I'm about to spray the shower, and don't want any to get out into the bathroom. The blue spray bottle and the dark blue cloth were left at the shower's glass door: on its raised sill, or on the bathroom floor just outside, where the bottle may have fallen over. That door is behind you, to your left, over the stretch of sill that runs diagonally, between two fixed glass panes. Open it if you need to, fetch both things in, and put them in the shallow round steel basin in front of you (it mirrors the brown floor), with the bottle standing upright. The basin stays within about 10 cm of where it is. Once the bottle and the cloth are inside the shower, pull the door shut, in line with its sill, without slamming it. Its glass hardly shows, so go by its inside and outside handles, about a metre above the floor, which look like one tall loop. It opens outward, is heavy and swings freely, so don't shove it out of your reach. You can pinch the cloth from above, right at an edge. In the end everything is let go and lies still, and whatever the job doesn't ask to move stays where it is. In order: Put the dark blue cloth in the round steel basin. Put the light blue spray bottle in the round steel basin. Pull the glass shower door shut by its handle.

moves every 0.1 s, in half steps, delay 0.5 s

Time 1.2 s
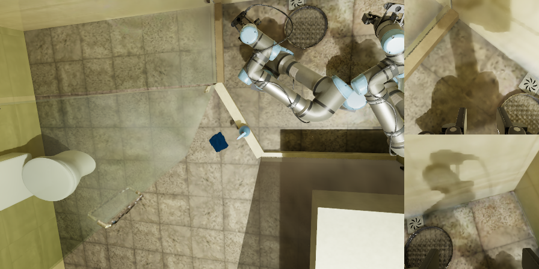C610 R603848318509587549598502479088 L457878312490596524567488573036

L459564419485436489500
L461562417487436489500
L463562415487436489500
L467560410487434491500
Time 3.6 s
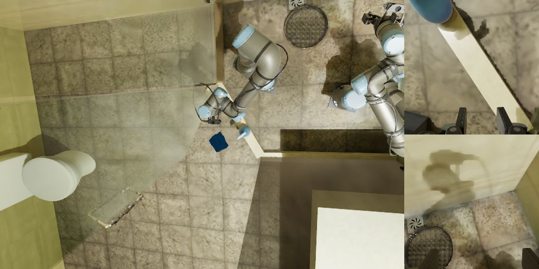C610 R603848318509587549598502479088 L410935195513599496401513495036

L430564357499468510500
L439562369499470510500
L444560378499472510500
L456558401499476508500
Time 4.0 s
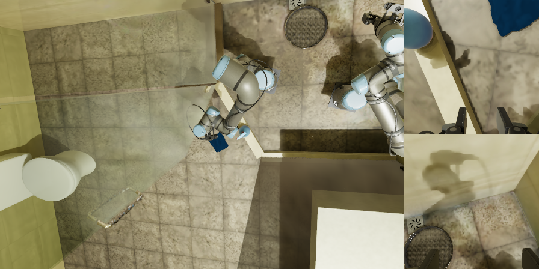C610 R603848318509587549598502479088 L397945168510599500404510475036

L463556415499480508500
L478556448498488504500
L487554469498492502500
L497536490
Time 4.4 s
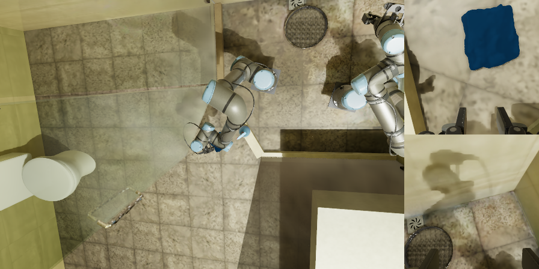C610 R603848318509587549598502479088 L385957144504600501410504457036

L498516494
hold
hold
hold
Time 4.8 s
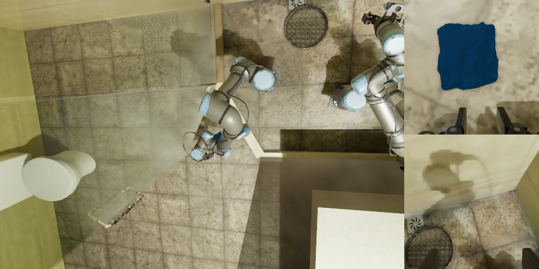C610 R603848318509587549598502479088 L380967132500600500414500448036

hold
L501512488
L502526476
L505544457
L504552450
L505560443
L506564445502500502500
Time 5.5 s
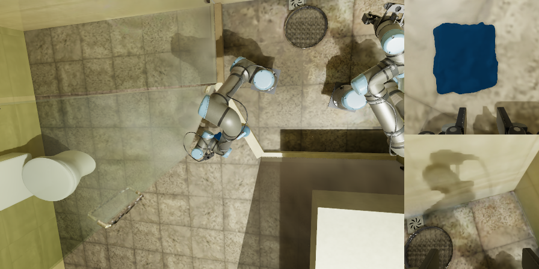C610 R603848318509587549598502479088 L380970131500600500415500448036

L505566457
L504566470
L501558486
L501552492
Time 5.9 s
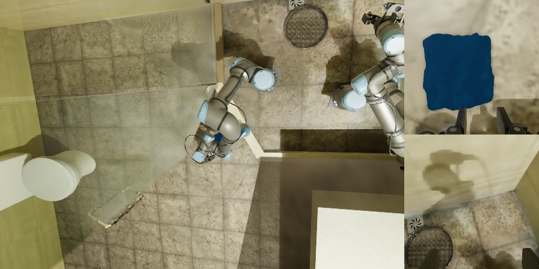C610 R603848318509587549598502479088 L380978123500600500415500448036

L500538498
L500530498
L500514498
L500506500
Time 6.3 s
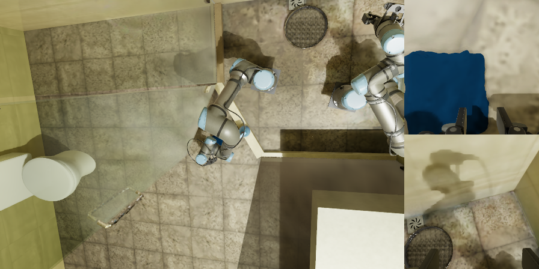C610 R603848318509587549598502479088 L381990117500600501415500448036

hold
hold
L500502500
L500504500
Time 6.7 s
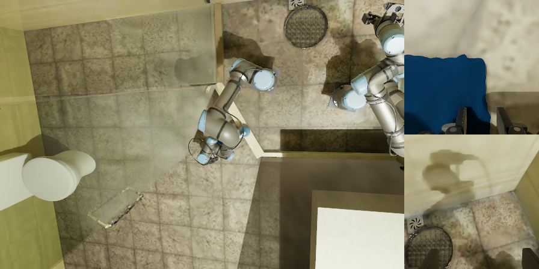C610 R603848318509587549598502479088 L381996117500600501415500448036

L502506500
L500506500
L500506500
L500508500
L500506500
L500506500
L500506500
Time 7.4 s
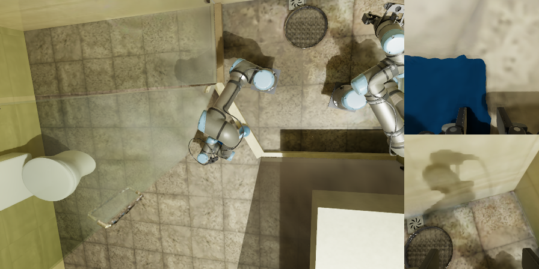C610 R603848318509587549598502479088 L381996117500600501415500448036

L500508500
L500506500
L500506498
L500500500
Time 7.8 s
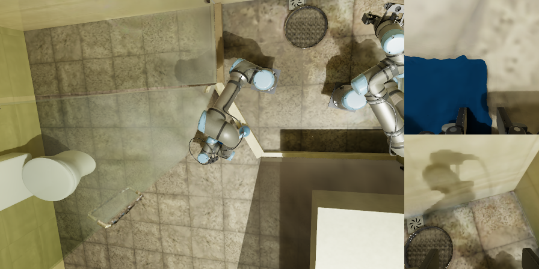C610 R603848318509587549598502479088 L381997117500600501415500448036

hold
hold
hold
hold
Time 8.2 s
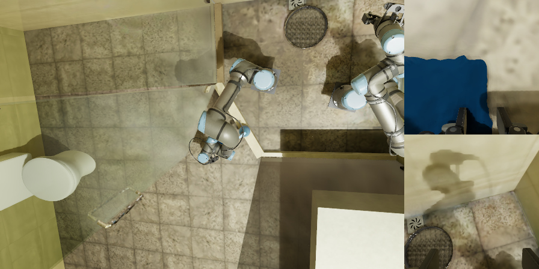C610 R603848318509587549598502479088 L381998116499600501415500448036

hold
L500500502500500500464
L500500502500500500464
L500500502500500500465
L502498506502500500479
L502500506502500500490
L502500506502500500490
L502498502500500500490
hold
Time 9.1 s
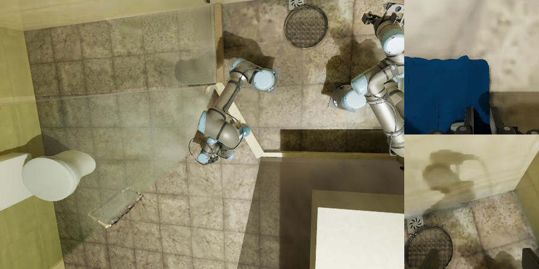C610 R603848318509587549598502479088 L381997116499600500415499448010

hold
hold
hold
L508474505
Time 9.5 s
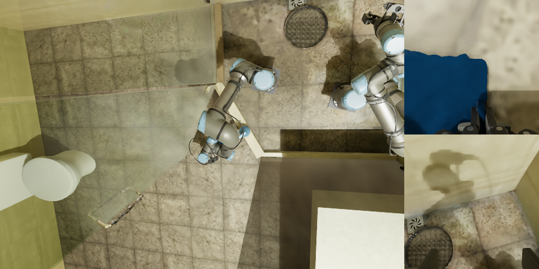C610 R603848318509587549598502479088 L381998117499600501415500448009

L517452511
L528416518
L534400521
L532380519
L527374516
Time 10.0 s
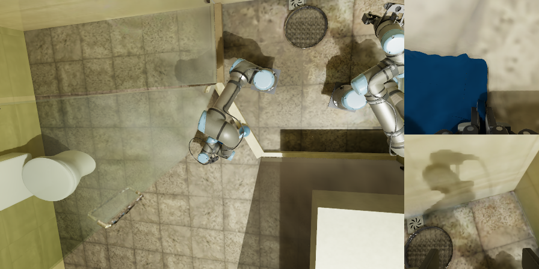C610 R603848318509587549598502479088 L381997117499600501415500448009

L523370512
L523372514
L515420509
L506466503
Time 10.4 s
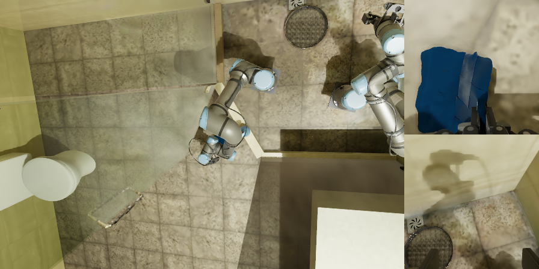C610 R603848318509587549598502479088 L387979121499600501415500448009

hold
hold
hold
hold
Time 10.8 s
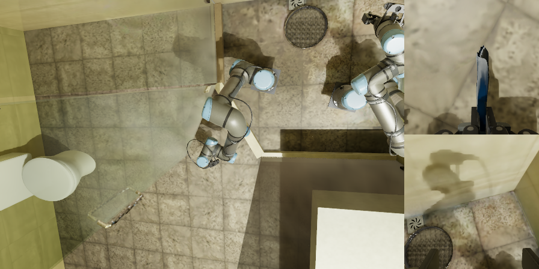C610 R603848318509587549598502479088 L391957123499600501415499448009

hold
hold
hold
hold
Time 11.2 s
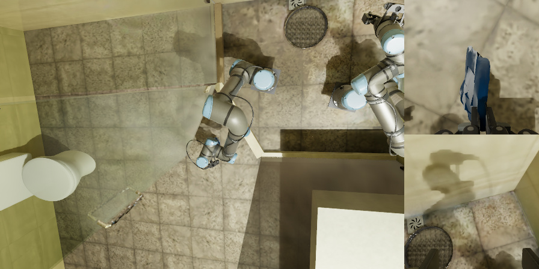C610 R603848318509587549598502479088 L391957123499600501415499448009

hold
hold
hold
hold
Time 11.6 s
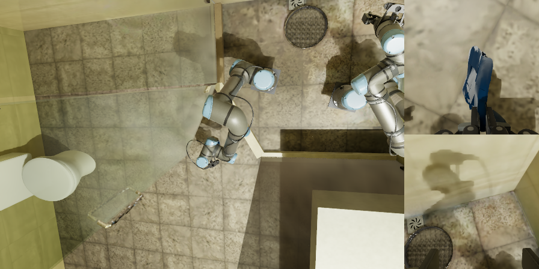C610 R603848318509587549598502479088 L391957123499600501415500448009

hold
L504490524500504500491
L510480547500508500491
L519466583500514500491
